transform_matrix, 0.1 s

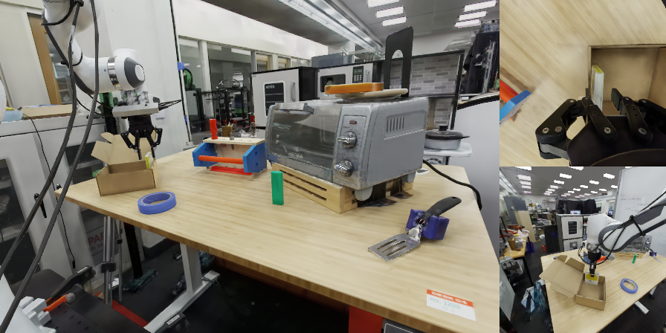R 559 357 100, -2 -3 -100, -70 71 -1, 38. Camera -18 -437 299, 81 51 -28, 51 -85 -7
matrix: -0.709 -0.705 -0.017 0.559 -0.704 0.709 -0.026 0.357 0.030 -0.006 -1.000 0.100; gripper: 0.038

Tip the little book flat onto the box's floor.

matrix: -0.697 -0.717 -0.004 0.566 -0.717 0.697 -0.004 0.360 0.005 0.000 -1.000 0.087
